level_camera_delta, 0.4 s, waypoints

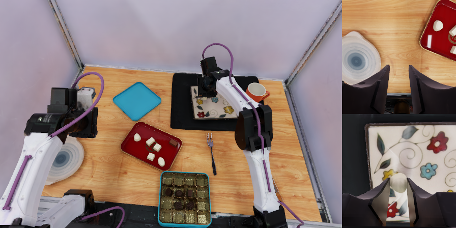R 182 789 653, -2 83 55, 100 -1 5, 30. L -267 654 372, 5 81 58, 100 0 -8, 34. Camera 847, 2 83 56, 100 -3 0

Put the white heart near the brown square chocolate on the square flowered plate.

R499495505503500501488 L500500500500500500499
